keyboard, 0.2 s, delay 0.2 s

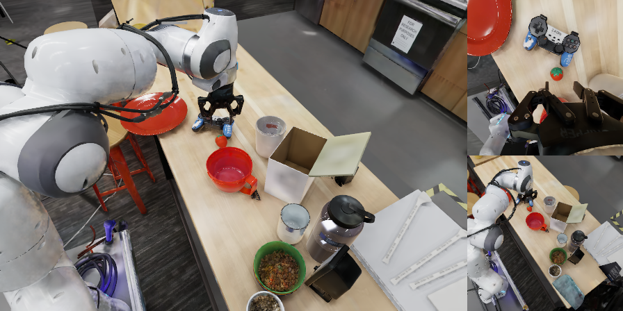R -42 586 667, -4 100 -1, 99 4 12, 58. Camera 697, 0 75 66, 100 0 0

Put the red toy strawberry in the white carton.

> f1 x1
